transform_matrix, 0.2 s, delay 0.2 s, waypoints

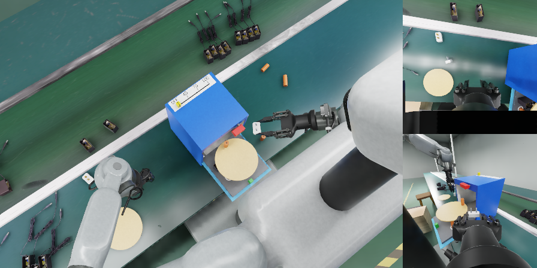R 242 -124 172, 51 74 -44, 82 -58 -1, 42. L 313 300 113, -2 -14 -99, 12 -98 14, 43. Camera 89 247 1242, 22 -18 -96, -58 -81 1
right matrix: 0.258 0.818 0.514 0.242 0.353 -0.575 0.738 -0.124 0.900 -0.009 -0.437 0.172; gripper: 0.042
left matrix: 0.993 0.115 -0.022 0.313 0.111 -0.983 -0.143 0.300 -0.038 0.140 -0.989 0.113; gripper: 0.043

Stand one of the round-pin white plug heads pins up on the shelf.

right matrix: 0.204 0.762 0.615 0.225 0.234 -0.648 0.725 -0.094 0.951 -0.004 -0.310 0.180; gripper: 0.031
left matrix: 0.972 0.226 -0.066 0.338 0.218 -0.970 -0.108 0.347 -0.088 0.091 -0.992 0.102; gripper: 0.044
